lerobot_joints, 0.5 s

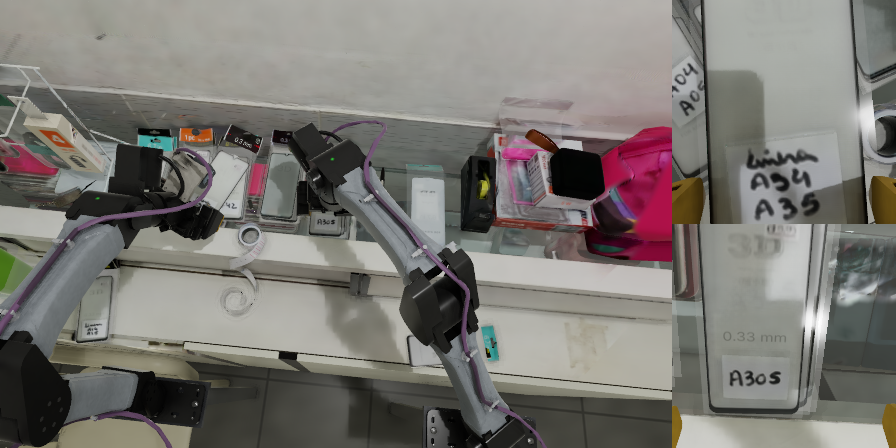R joints 40 141 134 -75 7 34, 400 1 73, 18 -1 -98, 9 -100 3, 93. L joints -3 86 60 -38 11 20, 352 263 118, 44 -21 -87, -42 -91 1, 75. Camera 54 -26 879, 36 2 -93, 10 -99 1
{"right_j1.pos": 39.9, "right_j2.pos": 141.2, "right_j3.pos": 133.5, "right_j4.pos": -74.9, "right_j5.pos": 7.1, "right_j6.pos": 34.1, "right_grip.pos": 100, "left_j1.pos": -2.7, "left_j2.pos": 85.7, "left_j3.pos": 60.2, "left_j4.pos": -37.6, "left_j5.pos": 11.0, "left_j6.pos": 19.6, "left_grip.pos": 80}

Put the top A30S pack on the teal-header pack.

{"right_j1.pos": 42.6, "right_j2.pos": 137.6, "right_j3.pos": 128.7, "right_j4.pos": -68.5, "right_j5.pos": 10.8, "right_j6.pos": 37.7, "right_grip.pos": 100, "left_j1.pos": -2.7, "left_j2.pos": 85.7, "left_j3.pos": 60.2, "left_j4.pos": -37.6, "left_j5.pos": 11.0, "left_j6.pos": 19.6, "left_grip.pos": 73}
